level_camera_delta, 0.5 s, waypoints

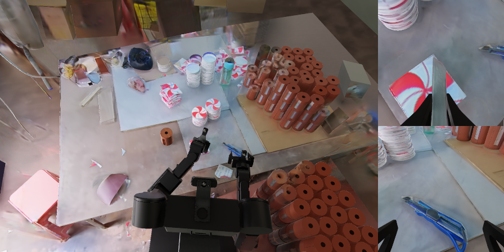R 328 1283 598, 8 37 92, 100 0 -8, 99. L 106 1258 658, 26 78 57, 91 -1 -41, 16. Camera 1384, 1 85 53, 100 -2 0

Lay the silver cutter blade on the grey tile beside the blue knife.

L582548470503525500484
